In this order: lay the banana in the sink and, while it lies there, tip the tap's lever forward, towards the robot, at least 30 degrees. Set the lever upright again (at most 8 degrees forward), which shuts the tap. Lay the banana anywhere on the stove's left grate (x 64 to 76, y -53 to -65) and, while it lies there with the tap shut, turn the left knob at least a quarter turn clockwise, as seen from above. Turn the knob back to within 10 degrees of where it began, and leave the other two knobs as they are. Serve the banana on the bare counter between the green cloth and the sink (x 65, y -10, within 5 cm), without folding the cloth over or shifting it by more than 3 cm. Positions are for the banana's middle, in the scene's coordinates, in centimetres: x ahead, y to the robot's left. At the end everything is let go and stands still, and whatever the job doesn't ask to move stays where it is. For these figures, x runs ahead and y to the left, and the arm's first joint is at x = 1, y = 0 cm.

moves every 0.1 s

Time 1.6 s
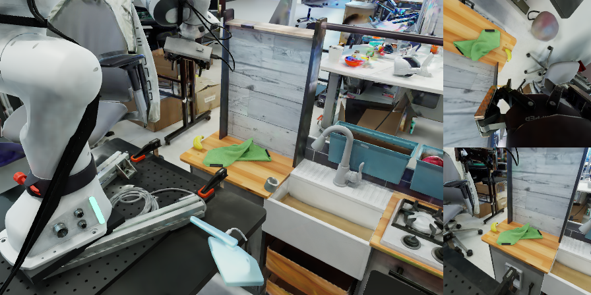C532 R472609531483592537402480507085e439480426

R515601554505494491500e529566585
R514602542503495490500e522569576
R512599530501495489500e517570567
R511594521500496489500e512569557
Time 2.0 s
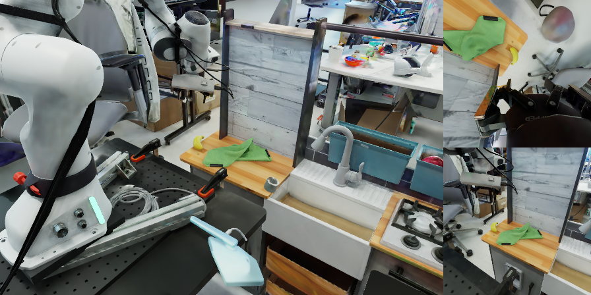C532 R474638539489592536401487502085e445497447

R510585513500497489500e508565548
R509575507499497490500e504559539
R508562504499498491500e502551531
R507547504499498492500e500541523
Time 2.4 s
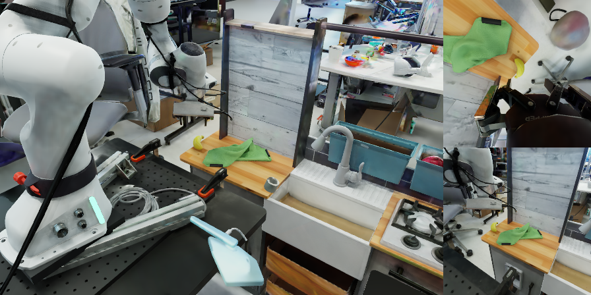C532 R474661537495594533400495500085e447512458

R507530506500499493500e499529515
R506515509501499495500e499518509
R506504511502499496500
R505499511503499497500
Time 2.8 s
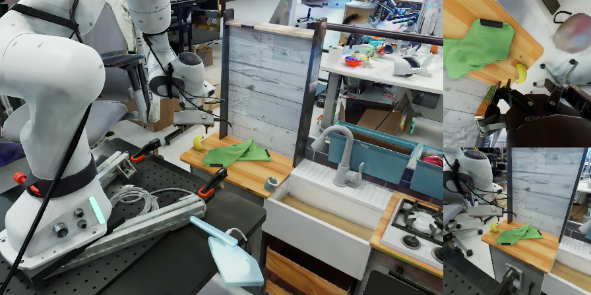C532 R475667537498595532400498499085e447518461

R504497510502499498500
R503498508e498503502
R504499507
R503499505
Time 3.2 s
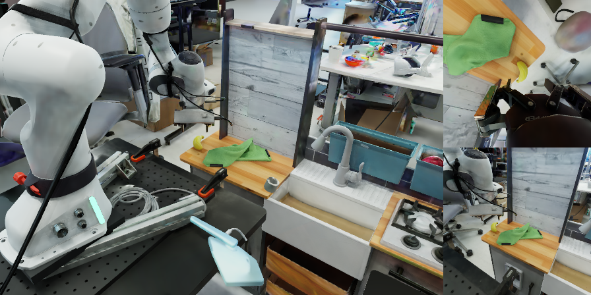C532 R476667538498594533400499498085e447518461

R502500504
R501501502
hold
hold
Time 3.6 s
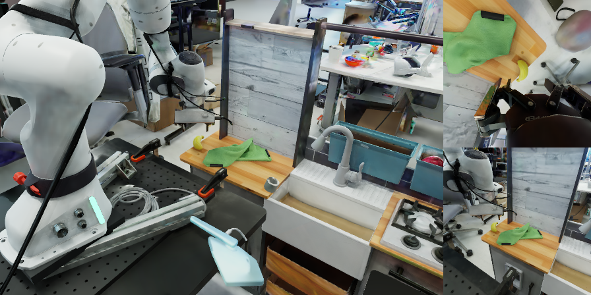C532 R476667539498594533400499498085e447518461

hold
hold
hold
hold
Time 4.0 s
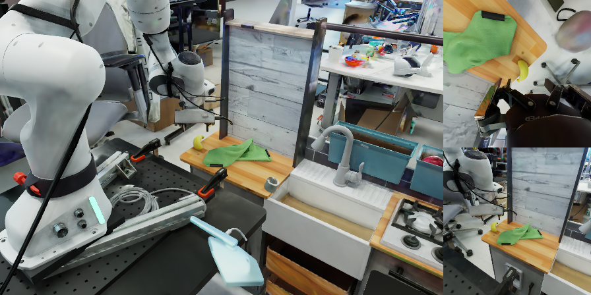C532 R476667539499594533400500498085e447519461

hold
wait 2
R500512504500503500465
R500523508500504500465
R500526509500504500468
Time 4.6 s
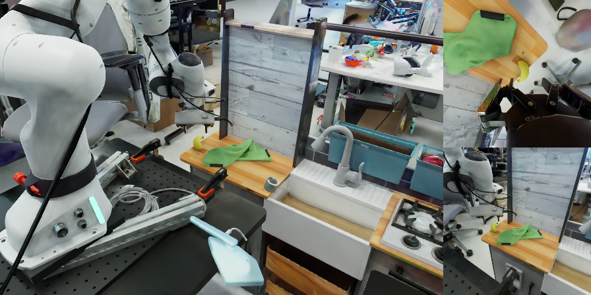C532 R476669540499594533400500499069e447520462

R500530510500503500477
R501528511501503500486
R502524511501503500494
R502520511
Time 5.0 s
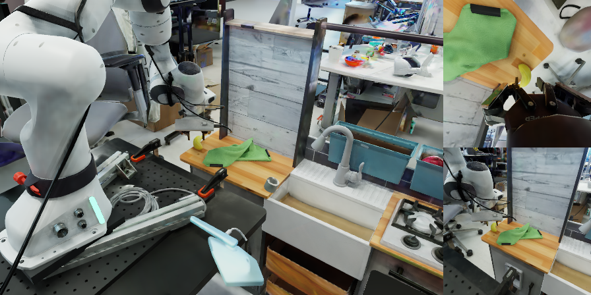C532 R476676541501594533400500500050e447527464

R500516510
R499513510
R499511509
R499511508
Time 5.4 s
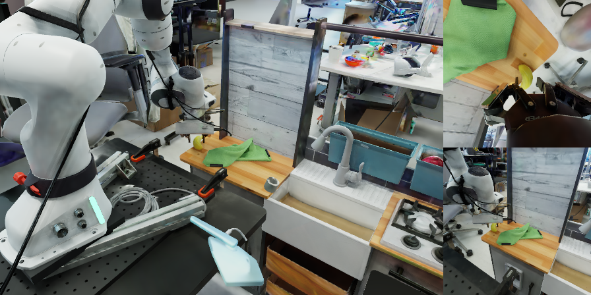C532 R476680543501594533400500501050e447532466

R500511507
R500511506
R501508505
R501505504
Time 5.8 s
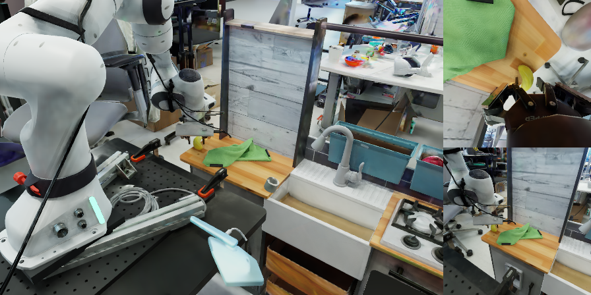C532 R476682544500594534400500501050e447534466

R501503503
R501502503
R501501502
hold
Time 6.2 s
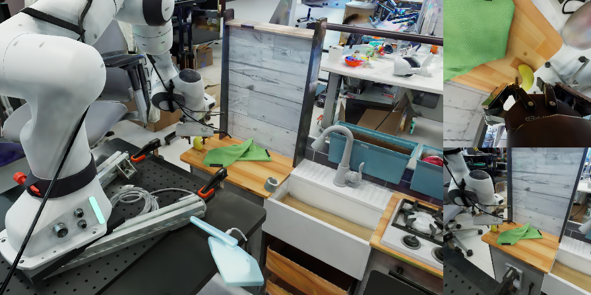C532 R476683545501594534400500502050e447535466

hold
hold
hold
hold
